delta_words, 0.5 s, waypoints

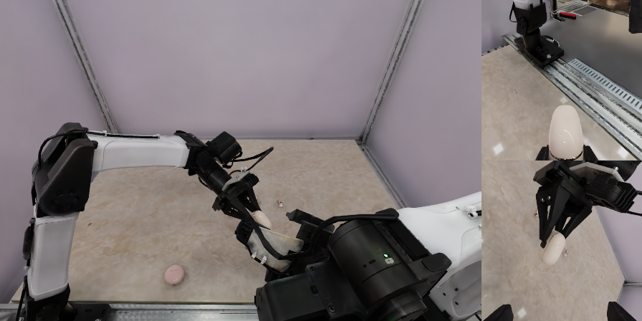R 75 386 247, -25 53 81, 42 -69 59, 71. L 28 464 351, 70 38 -60, -66 1 -76, 23. Camera 642, -1 64 77, 100 1 0

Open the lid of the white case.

R left 21 up 54 away 50 tipnear 8 ccw 10 tipleft 16 open 1 L left 20 up 83 away 12 tipaway 14 ccw 6 tipright 20 close 6
